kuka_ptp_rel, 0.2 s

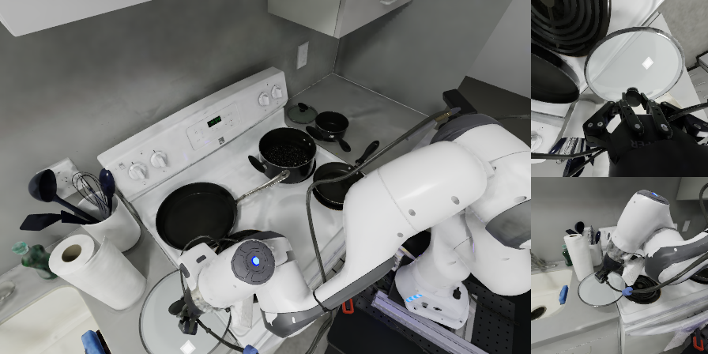R joints 51 15 -8 -117 -18 163 27, 516 494 137, 45 27 -85, -52 86 0, 37. Camera 258 527 832, 35 -53 -77, -83 -56 0

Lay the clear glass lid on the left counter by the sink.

PTP_REL {A1 0.51, A2 5.87, A3 0.26, A4 5.97, A5 -0.08, A6 -0.27, A7 1.22}
GRIP(0.0)
